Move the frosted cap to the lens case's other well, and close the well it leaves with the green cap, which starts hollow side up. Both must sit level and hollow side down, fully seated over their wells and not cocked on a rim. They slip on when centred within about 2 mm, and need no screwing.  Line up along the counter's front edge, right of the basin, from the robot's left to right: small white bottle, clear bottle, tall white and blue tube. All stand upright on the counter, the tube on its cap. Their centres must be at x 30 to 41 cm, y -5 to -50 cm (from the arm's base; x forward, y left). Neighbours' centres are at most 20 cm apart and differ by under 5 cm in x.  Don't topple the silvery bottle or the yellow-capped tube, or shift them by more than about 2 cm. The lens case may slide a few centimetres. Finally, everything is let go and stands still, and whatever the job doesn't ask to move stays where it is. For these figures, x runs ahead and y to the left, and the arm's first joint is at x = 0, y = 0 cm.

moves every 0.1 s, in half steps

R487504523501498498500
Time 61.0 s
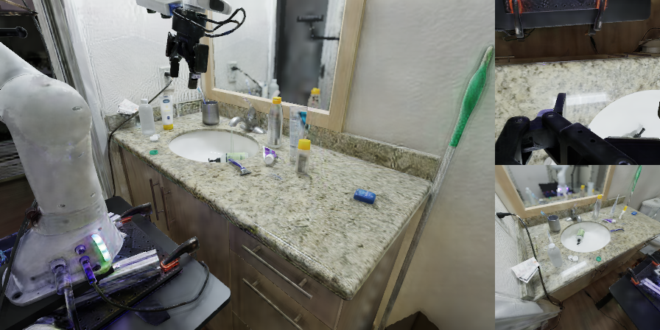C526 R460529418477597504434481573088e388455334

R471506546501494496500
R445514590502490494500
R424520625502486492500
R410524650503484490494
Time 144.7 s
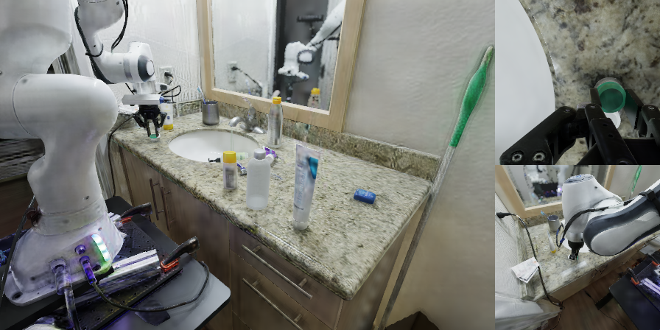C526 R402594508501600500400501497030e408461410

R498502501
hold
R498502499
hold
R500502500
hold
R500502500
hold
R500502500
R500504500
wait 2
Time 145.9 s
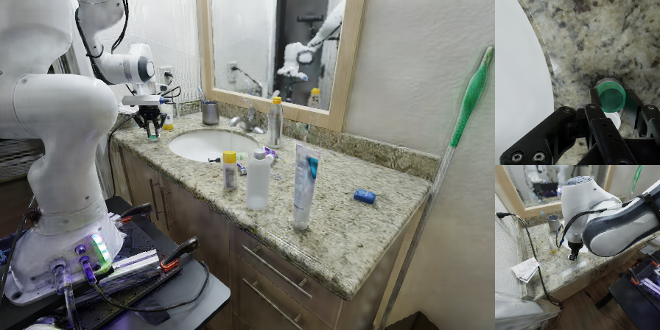C526 R402595508501600500400501497030e408462410

hold
R500502500
hold
R500502500
R500504500
R501506498
R501508498
R501508498
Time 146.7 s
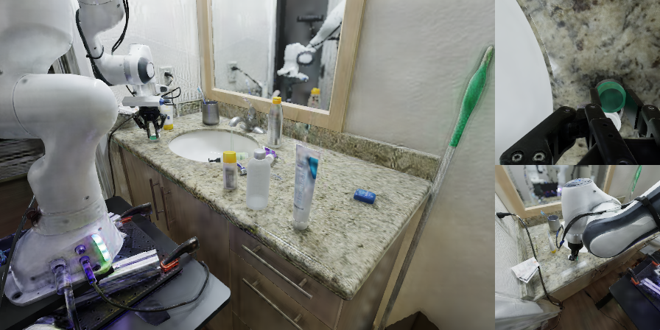C526 R402596508501600500400501497030e408462411

R501506498
R501504498
hold
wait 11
R501502498500500500515
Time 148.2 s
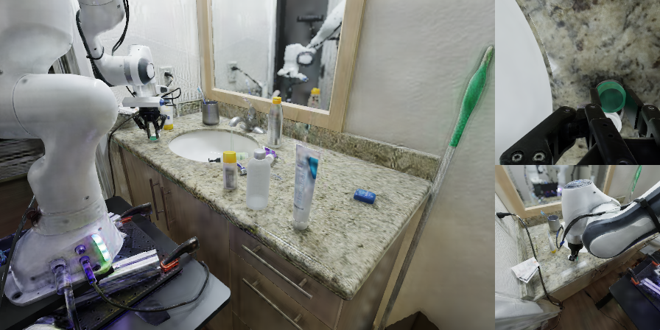C526 R402596508500600500400500497030e408462411

R501502498500500500515
R501502498500500500515
R501500498500500500507
R499494502
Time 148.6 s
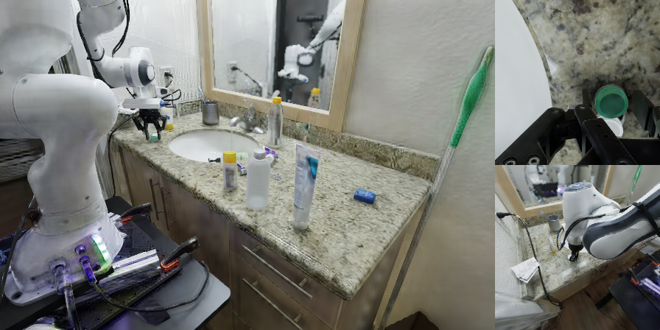C526 R402597507500600500400500497045e408463412

R499490502
R499490502
R499490502
R499490502
R499490502
R500492500
R501494498
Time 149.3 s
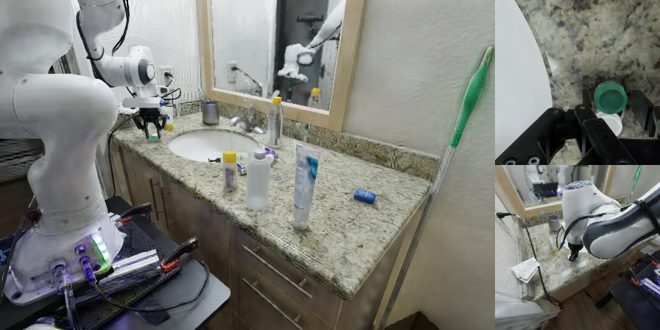C526 R402596508500600501400500497045e408462411

hold
hold
R501502496
R501472496498500501508
R501442496498500501508
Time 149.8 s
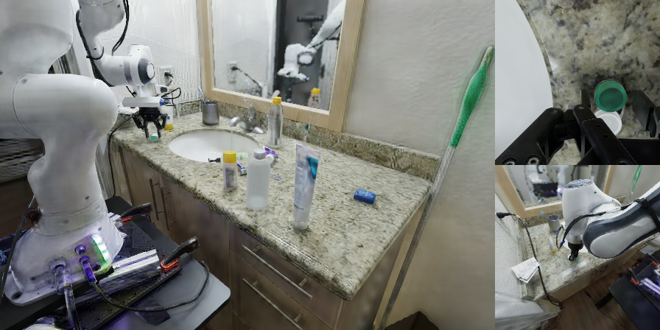C526 R402595508500600501400500497050e408461410

R501390496498500501532
R499348496498500499526
R497364495500500500532
R498396493500498500522
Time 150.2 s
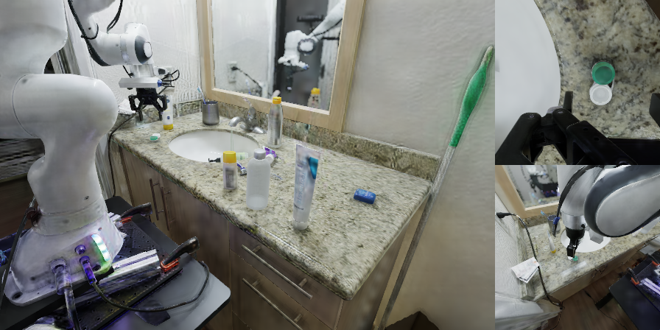C526 R402577509501600501400501497080e409457402

R499448491498500501512
R498486493
R499506498
R498510499
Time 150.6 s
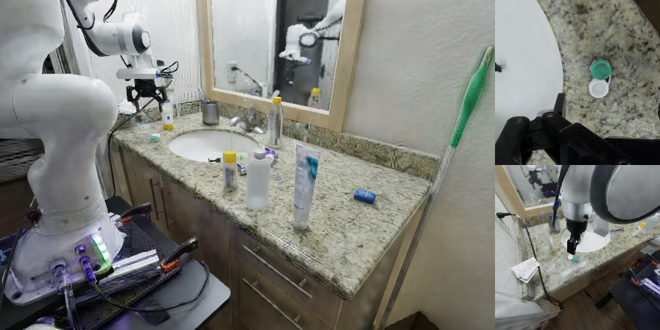C526 R402571508501600501400501497088e409455399

R496510501
R496510501
R495510503
R497508503
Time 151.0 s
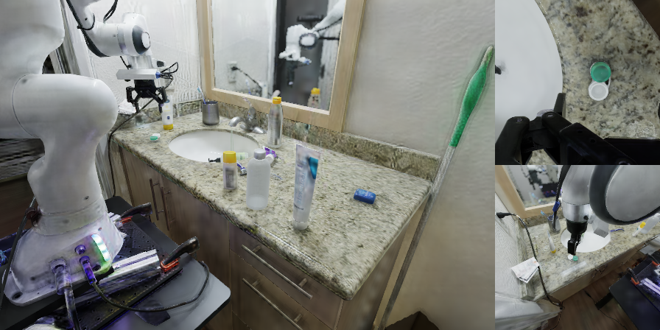C526 R402572507501600500400501497088e409455399

R498504506
R498500506
R498498506
R497498503
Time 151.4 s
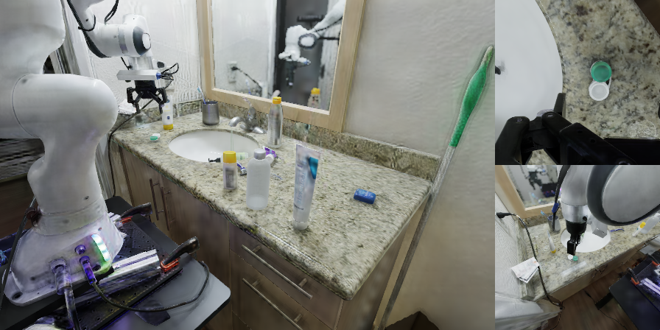C526 R402573508501600500400501497088e409455400

hold
hold
hold
hold
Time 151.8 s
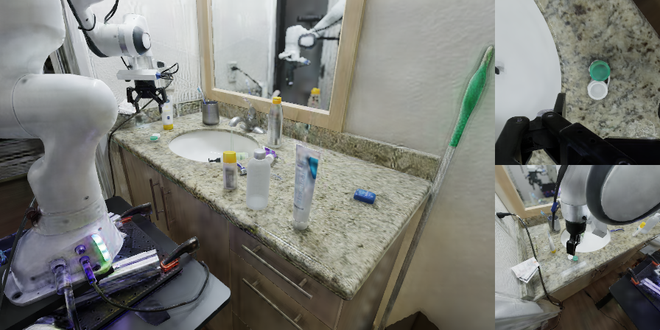C526 R402572508500600500400500498088e409455400

hold
hold
hold
hold
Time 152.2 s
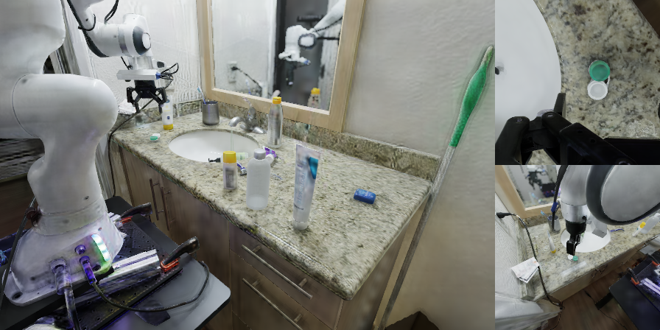C526 R402572508500600500400500498088e409455400

hold
hold
hold
hold
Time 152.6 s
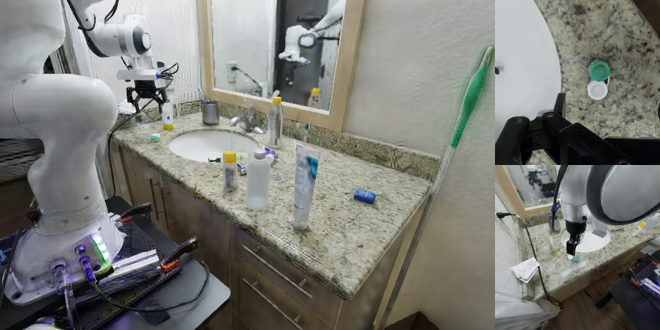C526 R402572508500600500400500498088e409455400

hold
hold
hold
hold
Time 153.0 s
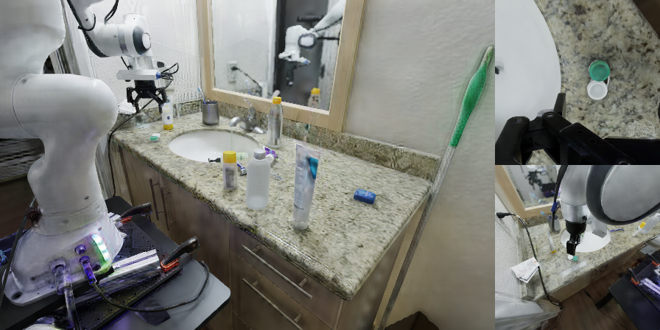C526 R402572508500600500400500497088e409455400

done
